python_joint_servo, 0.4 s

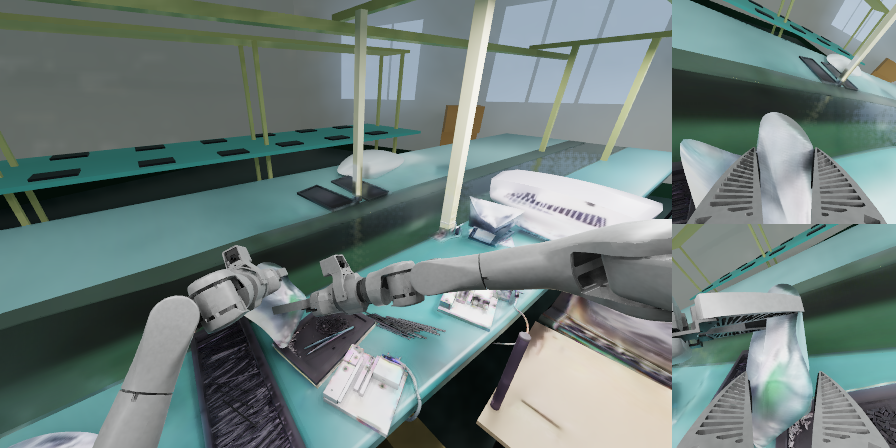R joints 30 -36 -112 -91 107 -6 3, 594 145 112, 36 78 -52, 68 -60 -42, 86. L joints 46 13 1 -121 -71 50 54, 658 201 156, 84 -4 -54, 22 -89 40, 72. Base. Camera 37 24 643, 89 -1 -45, -2 -100 -1
right.servo_j([0.520, -0.630, -1.947, -1.594, 1.860, -0.109, 0.048])
right.gripper.move(0.086)
left.servo_j([0.796, 0.222, 0.021, -2.116, -1.236, 0.866, 0.947])
left.gripper.move(0.072)
base.move(0.000, 0.000, 0.000)

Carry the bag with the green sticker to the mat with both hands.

right.gripper.move(0.046)
left.gripper.move(0.069)
base.move(0.004, 0.001, -0.040)
